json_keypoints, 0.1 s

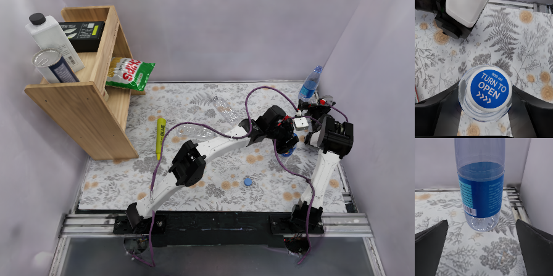R 577 -469 66, 99 -1 15, -1 -100 0, 89. L 286 -298 141, 1 -87 -49, -100 -5 8, 53. Camera -167 29 961, 51 1 -86, 0 -100 -1
{"right": {"points": [458.5, -468.4, 47.4, 577.5, -414.8, 65.9, 576.5, -524.0, 66.0]}, "left": {"points": [284.7, -193.5, 199.2, 249.1, -300.3, 143.8, 322.2, -296.3, 137.8]}}

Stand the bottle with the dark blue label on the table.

{"right": {"points": [458.4, -468.3, 47.5, 577.5, -414.5, 66.0, 576.5, -524.1, 65.9]}, "left": {"points": [286.6, -195.3, 198.5, 267.7, -302.3, 144.9, 300.2, -302.0, 142.8]}}
